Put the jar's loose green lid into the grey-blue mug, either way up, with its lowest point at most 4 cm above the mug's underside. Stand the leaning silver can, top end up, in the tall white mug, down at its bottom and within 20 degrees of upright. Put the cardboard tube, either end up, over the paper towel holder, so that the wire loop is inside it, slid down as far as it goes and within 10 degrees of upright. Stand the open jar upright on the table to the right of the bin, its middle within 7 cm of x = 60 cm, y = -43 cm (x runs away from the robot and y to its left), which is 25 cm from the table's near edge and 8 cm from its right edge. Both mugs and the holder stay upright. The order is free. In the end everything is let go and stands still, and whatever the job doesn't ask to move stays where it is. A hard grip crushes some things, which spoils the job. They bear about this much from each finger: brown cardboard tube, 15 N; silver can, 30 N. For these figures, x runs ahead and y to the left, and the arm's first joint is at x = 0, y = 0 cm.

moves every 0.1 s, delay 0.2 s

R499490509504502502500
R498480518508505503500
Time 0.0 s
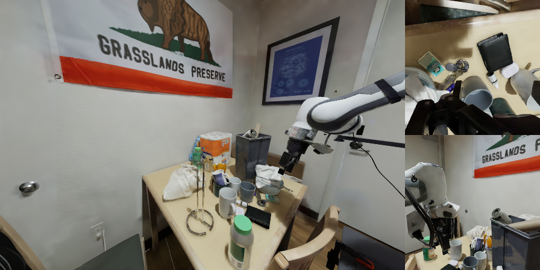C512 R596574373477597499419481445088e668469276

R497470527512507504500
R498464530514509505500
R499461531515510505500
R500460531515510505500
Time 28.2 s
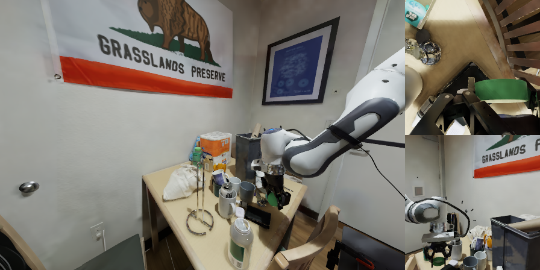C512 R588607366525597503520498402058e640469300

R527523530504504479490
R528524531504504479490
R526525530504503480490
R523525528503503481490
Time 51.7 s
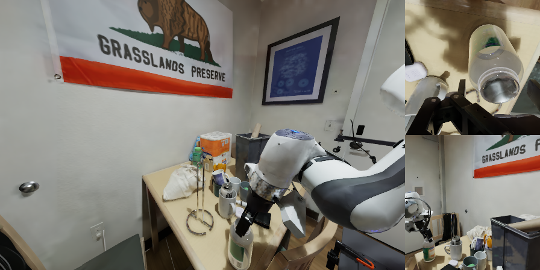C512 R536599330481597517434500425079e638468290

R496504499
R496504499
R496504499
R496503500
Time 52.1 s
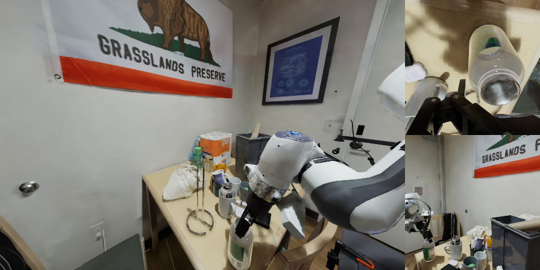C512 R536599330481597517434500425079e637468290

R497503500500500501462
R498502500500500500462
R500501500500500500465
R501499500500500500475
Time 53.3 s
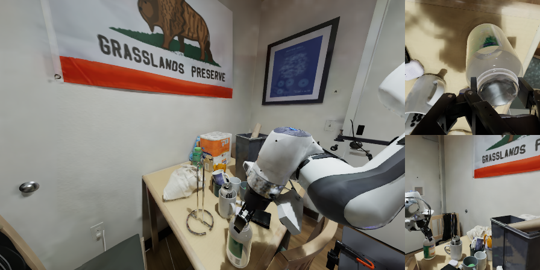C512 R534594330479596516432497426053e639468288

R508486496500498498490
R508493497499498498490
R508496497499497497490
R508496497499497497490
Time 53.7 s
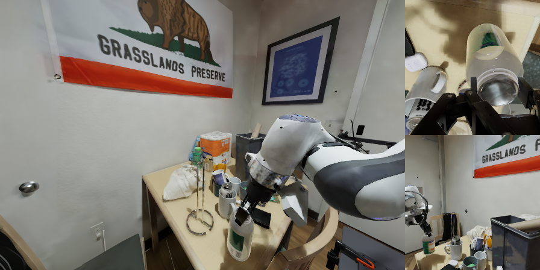C512 R534588329479596517432498426053e643467284

R506495498
R503495498
R502496499
hold
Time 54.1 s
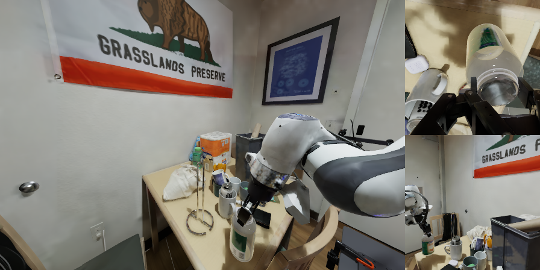C512 R536588329480597516434499425053e644467283

hold
hold
R500502501
R500502500
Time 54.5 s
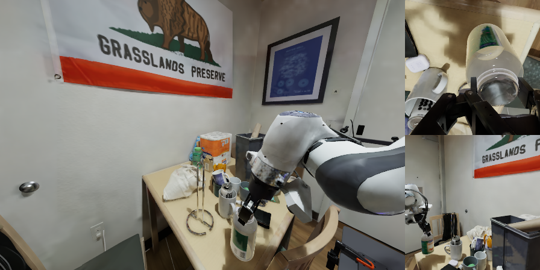C512 R536587328481597516434500425053e645467282

R500502500
R500502500
R500502500
R500502500
R499502500
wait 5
R498500501
R498499501
R509498509501501501490
R520497517501503501490
R532496525501503501490
R540495529501504501490
R544493530501503501490
R545492529502503501490
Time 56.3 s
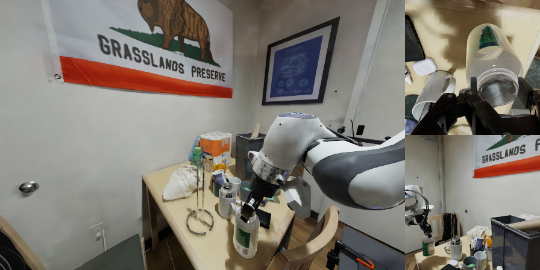C512 R541588333482597516432499426053e646467282

R546492527502503501490
R546492526502503501490
R546492526501503501490
R546492526501503501490
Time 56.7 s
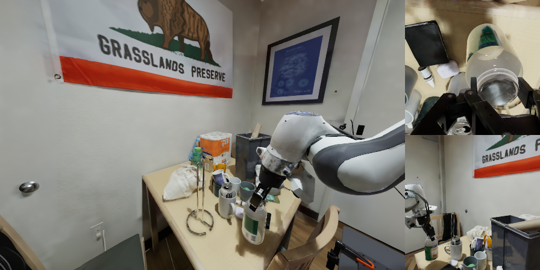C512 R553587343483597517429500429053e652467279

R546492526501503501490
R546493525501503501490
R546493524501503501490
R546493523500503501490
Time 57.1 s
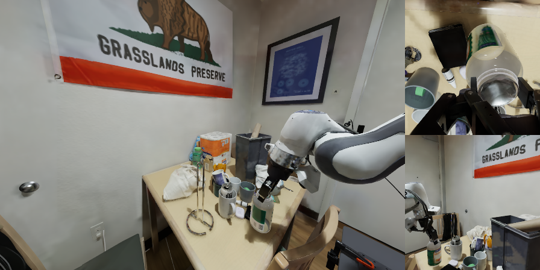C512 R565586353483597518427499432053e657467277

R546494523500503500490
R546494523500503500490
R546495523500503500490
R546495522500503500490
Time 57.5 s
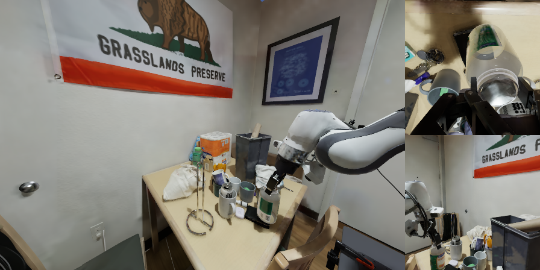C512 R577585362483597519424499435053e661468275

R546495522
R546495522500502499490
R546495522500502498490
R546496522500502498490
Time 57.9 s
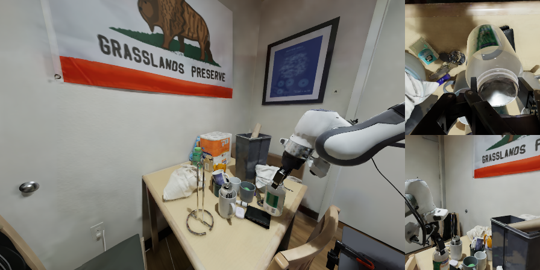C512 R587584369482596519422498438053e663468274

R546496523500502498490
R546496523
R546496524500502499490
R545495524
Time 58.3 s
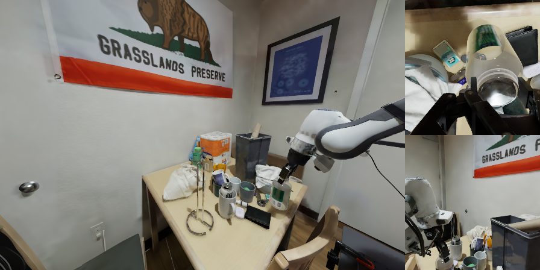C512 R599584377483597520420498441053e664468274

R544495526500502499490
R543496527
R543497528499501498490
R543498528499501498490
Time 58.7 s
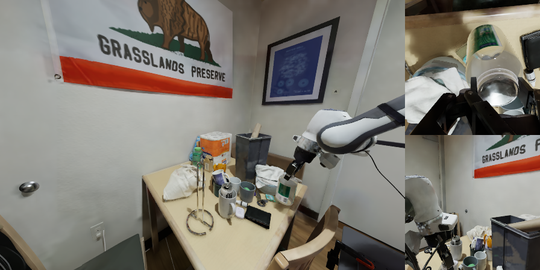C512 R612584384483596521418498443053e665468274

R543499529499502497490
R544499530499502497490
R543500531498501497490
R543500532498501498490
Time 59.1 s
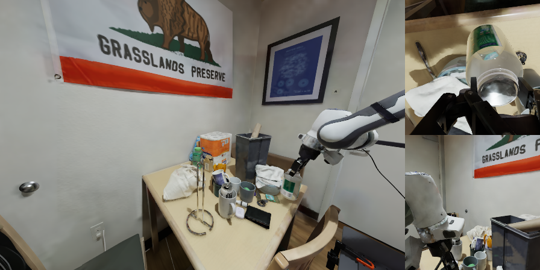C512 R625583393484596523416498446053e665468278

R541500533
R539501534498501498490
R536501536
R535501538
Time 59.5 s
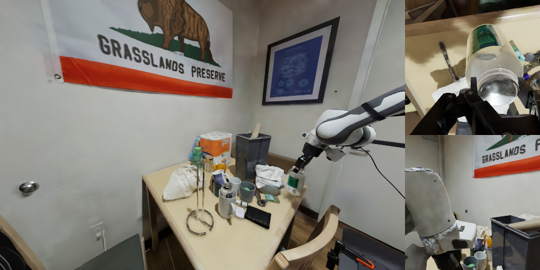C512 R637583402485596523415499448053e664467284

R533502540498501499490
R531502542
R528503544
R525503546
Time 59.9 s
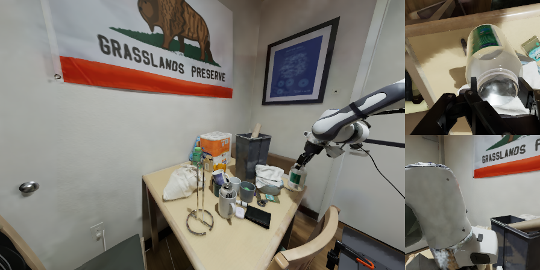C512 R646583411486596523414500449053e662467291

R523504547
R521504549
R520505550
R520505550
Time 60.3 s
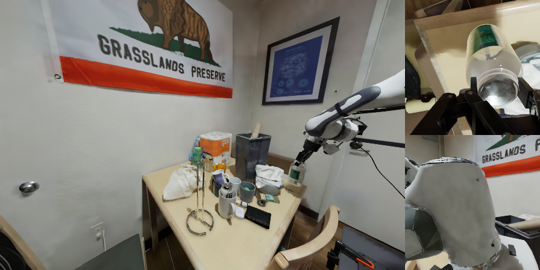C512 R654584423486596523413500450053e657468302

R518505551
R516506552
R510507553
R504509554
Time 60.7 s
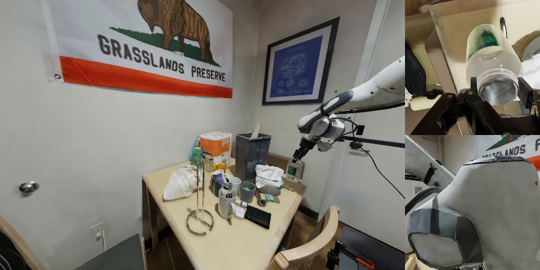C512 R660585438486596523413500450053e651472316

R493511553
R485513552
R478514549
R475514547
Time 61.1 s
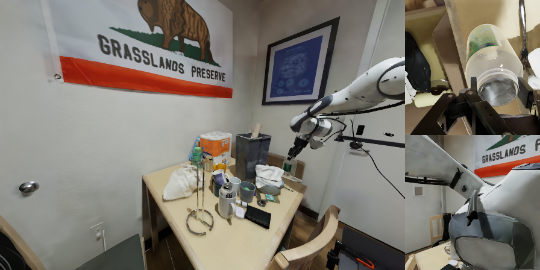C512 R659587451487596523414500450053e646478328

R482510534
R484511530
R487512526498502501490
R488511523498502502490
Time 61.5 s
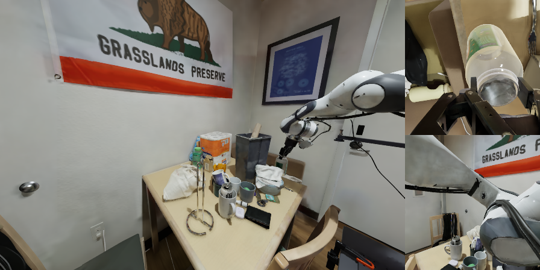C512 R652590462487597523415501447053e642485337

R491515518498502502490
R494516512498502502490
R497517507498503502490
R498515505498502501490
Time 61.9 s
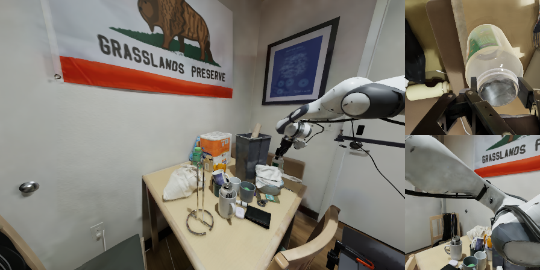C512 R649594467487597522415501447053e641489341

R498512504
R498511505
R498508505
R499508505
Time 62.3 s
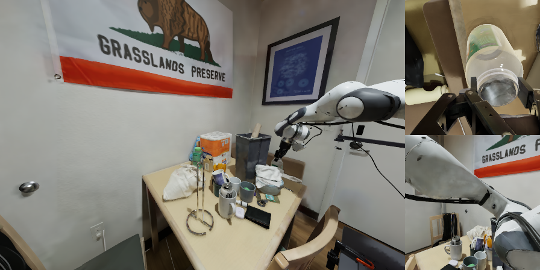C512 R649597467487597521415500447053e640491343

R499508505
R499506505
R499504505
R499503505
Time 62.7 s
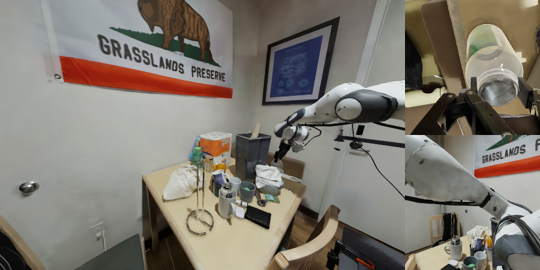C512 R649600466487597520415500448053e640491344

R499503505
R499503505
R499503505
R500503504501502501525
R500503504501502501525
R500503502501501500525
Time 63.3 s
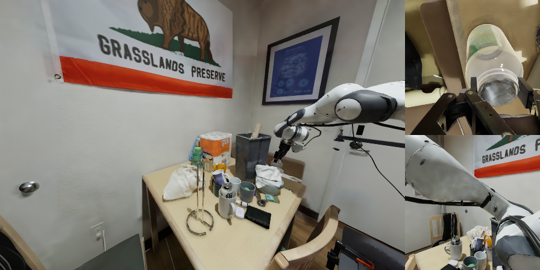C512 R649600467486597521415499448053e640492344

R500502501500501500515
R500499501500501500507
R500498500
R500497500
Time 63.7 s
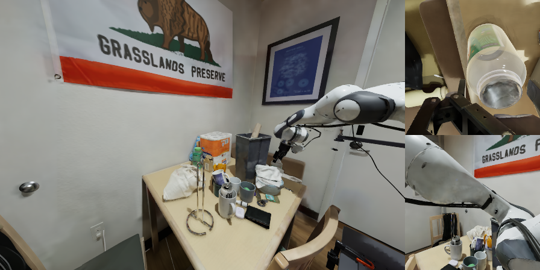C512 R649601468486597521414499449079e640492345

R500498499
R501499498
R501499498
R501499498
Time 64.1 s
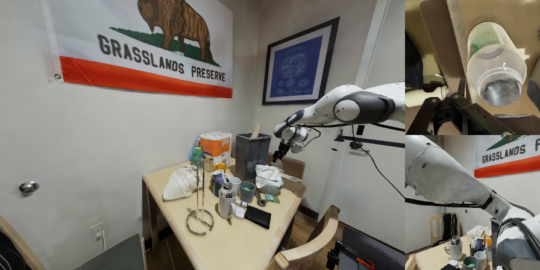C512 R649601468486597522414499449079e641492344

R500499498
R500499498
R500499498
R500499498
R502478495500500501500
R504456493500500502500
R505436492499501508509
R505425489498502514509
R503429491497503520507
R501439494497505524500
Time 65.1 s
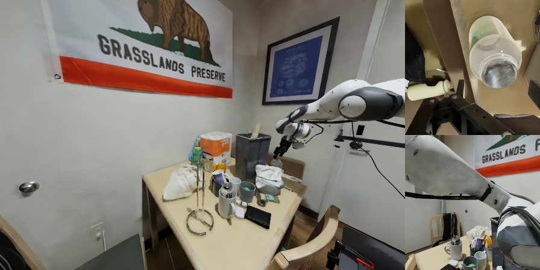C512 R650587468482596523413495451088e644488341

R497451498497505526500
R494459501497504526500
R492461503498503526500
R492460505498502526500
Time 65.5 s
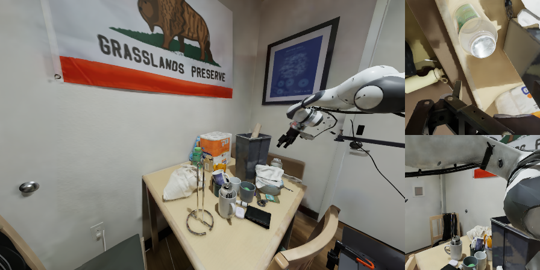C512 R651569467460589523413472458088e650484337

R491459506498502526500
R491459508499503526500
R488462511498504526500
R486465513498504527500
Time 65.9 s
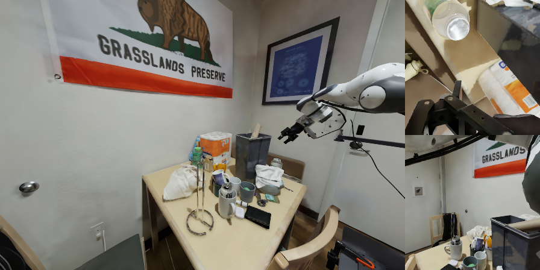C512 R650556468439576525422450463088e656485338

R481467515497504527500
R478469517497504526500
R473471519497504526500
R469471521497504526500
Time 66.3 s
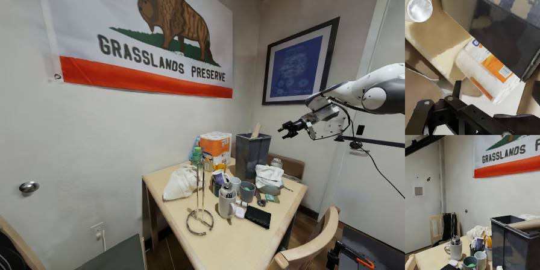C512 R645544471423557528436430468088e660486339

R469476520498503523500
R472482518498502519500
R477487515498501516500
R483491512498501512500
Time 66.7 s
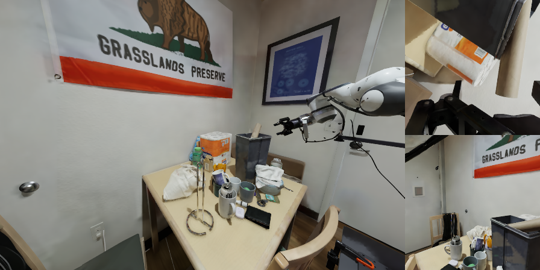C512 R636536476413538532453416472088e661488341

R487493510498501510500
R490494509499500508500
R492495509499500507500
R492497509499500506500
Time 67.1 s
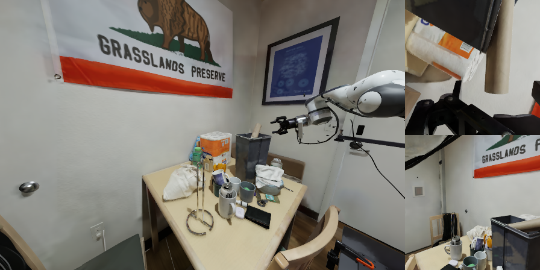C512 R631533479410530533461412474088e660489342

R493498508499500506500
R492498508499500506500
R493498508500501506500
R496500507500500504500
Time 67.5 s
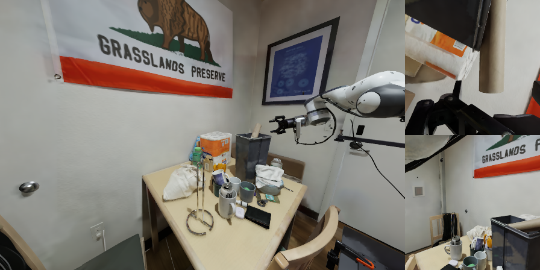C512 R628531480409525534465410475088e660490343

R498501506
R500502506
R501502506
R501502505
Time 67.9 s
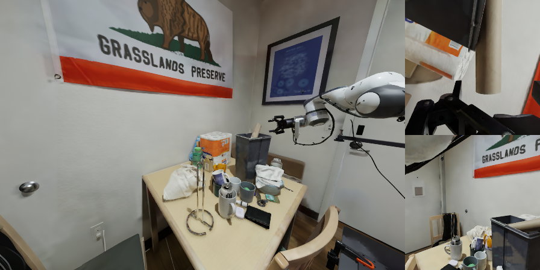C512 R627531480409523534467409475088e660490343

R501503505
R500502503
hold
hold
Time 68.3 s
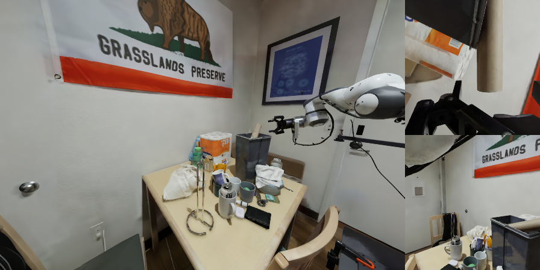C512 R627531482409522534468409475088e660491344

R499498498
R500498498
R500499498
R500500498
